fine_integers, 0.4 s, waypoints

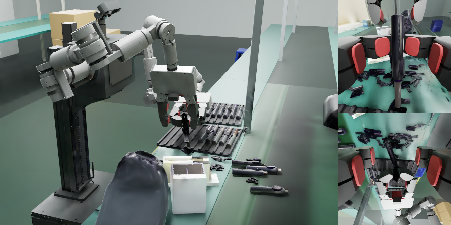R 436 -147 217, -1 37 -93, -100 -6 -1, 106. L 432 -53 176, 13 -98 -15, -99 -11 -12, 3. Camera 935 -1681 852, -32 88 -34, 94 34 0
43644,-14747,21656,-20726,19479,3868,10600,43225,-5345,17571,13636,-13490,13001,252

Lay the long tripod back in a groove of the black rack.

43691,-15410,22184,-20723,19447,3880,10600,43330,-4764,18615,13647,-13541,13003,0
